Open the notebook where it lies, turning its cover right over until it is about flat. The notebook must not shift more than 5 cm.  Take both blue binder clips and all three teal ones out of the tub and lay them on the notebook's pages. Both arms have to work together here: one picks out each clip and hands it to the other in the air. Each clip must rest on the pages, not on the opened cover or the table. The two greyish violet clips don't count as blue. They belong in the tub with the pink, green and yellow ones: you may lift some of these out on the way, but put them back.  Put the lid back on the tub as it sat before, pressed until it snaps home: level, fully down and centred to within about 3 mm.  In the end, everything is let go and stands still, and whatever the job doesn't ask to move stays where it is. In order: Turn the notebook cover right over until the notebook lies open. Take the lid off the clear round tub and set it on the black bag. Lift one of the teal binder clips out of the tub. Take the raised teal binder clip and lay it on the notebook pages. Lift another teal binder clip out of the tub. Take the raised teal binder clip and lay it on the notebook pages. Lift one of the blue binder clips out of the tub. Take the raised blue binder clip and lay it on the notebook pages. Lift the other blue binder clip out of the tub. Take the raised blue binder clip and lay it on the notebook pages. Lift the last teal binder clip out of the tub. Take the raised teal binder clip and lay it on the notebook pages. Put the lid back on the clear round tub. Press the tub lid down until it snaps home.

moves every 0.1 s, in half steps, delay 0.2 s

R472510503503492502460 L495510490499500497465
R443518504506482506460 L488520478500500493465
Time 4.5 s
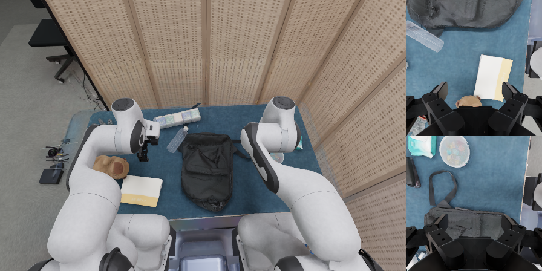C560 R562716357498600501501501400085e564631237 L438718356501600499502499400085e437632238

R426526504506478506460 L482526472499500490468
R458516502505488503460 L489516483500500493477
R461514505505488503460 L493514486499498494486
R446518506506482506460 L492518483500498493495
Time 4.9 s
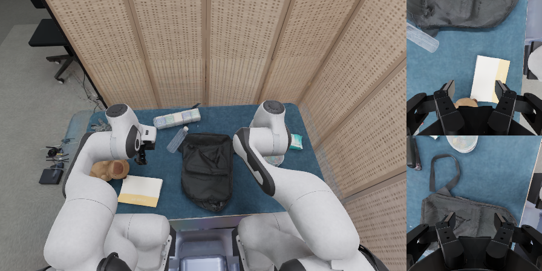C560 R551720357495600504513505401052e566631238 L435722351506600498502498400055e436633235

R426524504506480506460 L486526474499500490500
R455516504502488504467 L489516483
R461514505504488505476 L491514485500500496500
R448516507506482506486 L490518482499498494500
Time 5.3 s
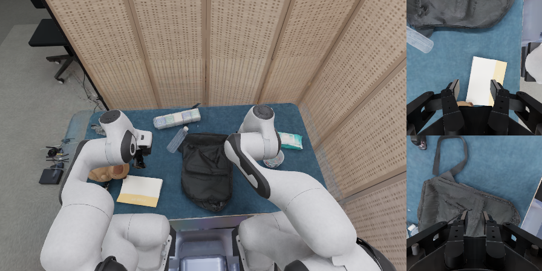C560 R540723358491599507525509404014e568630240 L433726347511599497502497400049e436634233

R425526506507480507500 L484526473498498492500
R455520504502488504500 L489516483502500494500
R460516507504488505500 L492514487502500494500
R448516507506482506500 L490518479500500493500
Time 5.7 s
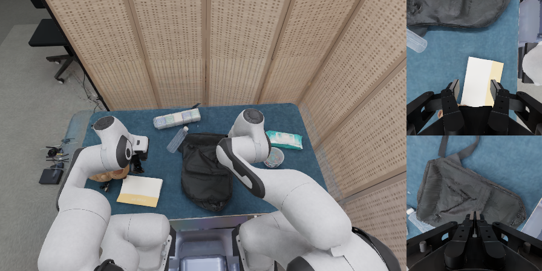C560 R528727359486599509536513408001e570629244 L430729343515599497502496400049e436636230

R425524506506478506499 L484526473498500492500
R455518504503488502499 L489514483
R460514507504488505499 L490514486500500496500
R446514506506482506499 L489518481500498493500
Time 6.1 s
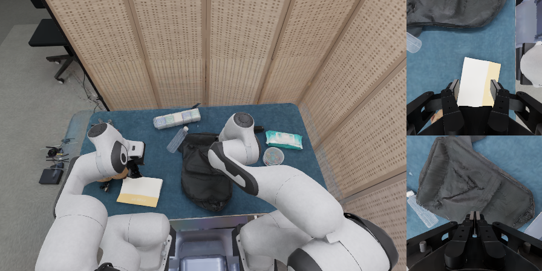C560 R517731360482598510546518413001e570627250 L428733339519598496502495400049e436637228

R426526504505480508499 L482526472499498490500
R455518507502488504499 L488516482
R460512507504488505499 L490514486500500496500
R446514506506482506499 L489520481499500494500
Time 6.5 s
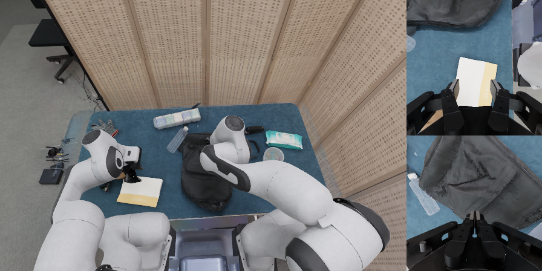C560 R506734360477597511555522420001e568625257 L426737335524597496503495400049e437638227

R426526504506480506499 L482528472498500492500
R455520507502488504499 L488516482
R459512509504488505499 L489514488500500496500
R446514506506482506499 L488518482499498494500
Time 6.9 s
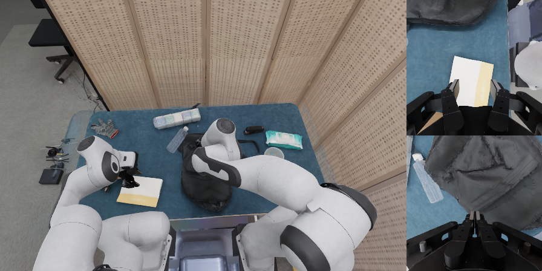C560 R495738361473595512564527428001e565624265 L424741331529596495503494400049e437638226

R426526504506480506499 L482526472498498492500
R453520506504488505499 L488518482
R459512509504488505499 L488516485500500496500
R446514506506482506499 L486520481499500494500
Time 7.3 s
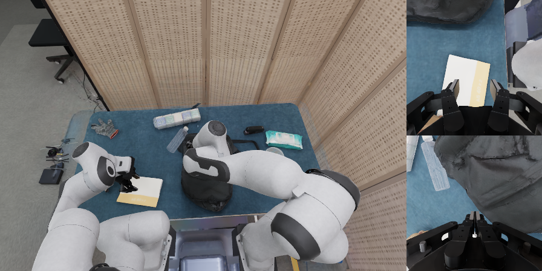C560 R484742362468594512571532437001e560624273 L422744327533594494503493400049e438638226

R425524506506478506499 L481528474498500492500
R454520508502488504499 L486518484
R461512508504488505499 L490516486500500496500
R449514505506482506499 L487518480500498493500
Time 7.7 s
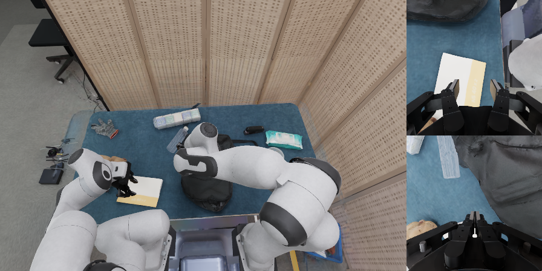C560 R473745362463592510577536447001e554624280 L419748323537593494503492400049e439638227

R424526503506480506499 L482526472499498490500
R452522507503488502499 L486518484
R457512508504488505499 L490516486498500496500
R447512504506482506499 L487520480499500494500
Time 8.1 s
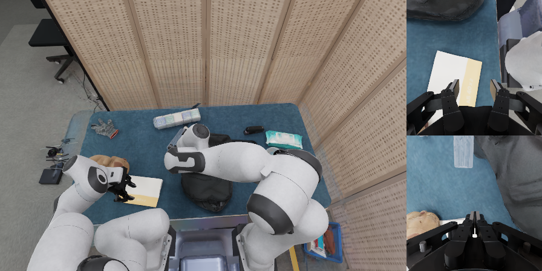C560 R462749363459591509581540458001e547626287 L417752319542591494503492400049e439636229

R426524504505478508499 L482526472498500492500
R452522507504488505499 L485518483
R459516509504488505499 L488516485498500496500
R447514504506482506499 L486520481499500494500
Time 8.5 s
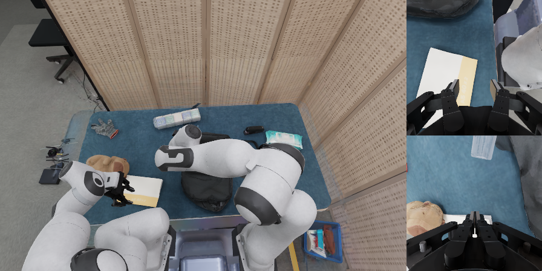C560 R451752364455589507584545469001e540629292 L415756315546589493503490401049e437634233

R423524505506480506499 L481526474499500490500
R454520508504488505499 L486518484
R459514509504488505499 L489518488499500497500
R447514504506482506499 L490524486498498496500
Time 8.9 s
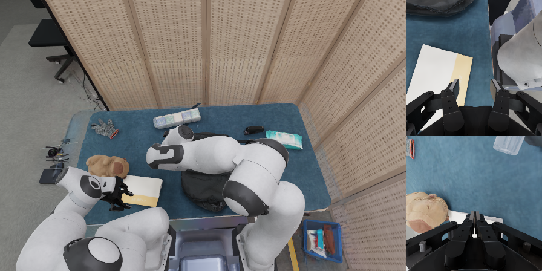C560 R440756364451587505585549481001e533633298 L412760311550586492503490401049e435632238

R423524505506480506499 L487534480498498492500
R451522506502488504499 L489522488
R461518505504486505499 L491518492500500496500
R451520502506480506499 L492524487499500494500
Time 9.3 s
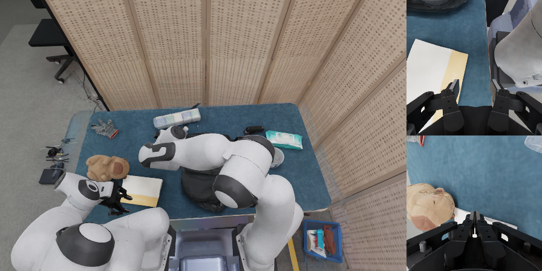C560 R428759365448585502585552493001e527639304 L410765307553584492503488401049e431629244

R432532501505478508499 L488536482500498493500
R442548498504484505499 L488538490
R457552493502490504499 L493538496
R464552486503492502499 L496538495
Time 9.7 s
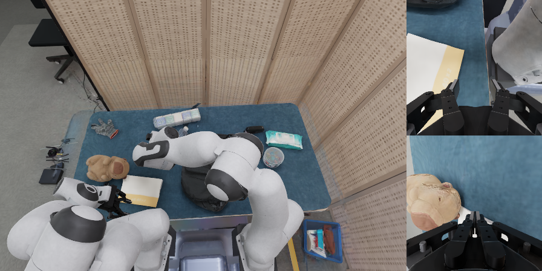C560 R418765365445583497583555507001e522645310 L409771305556582492503488401049e426627253

R476532494 L497524498
R491526496 L497518501
R497526491 L497514501
R496534488 L497520498
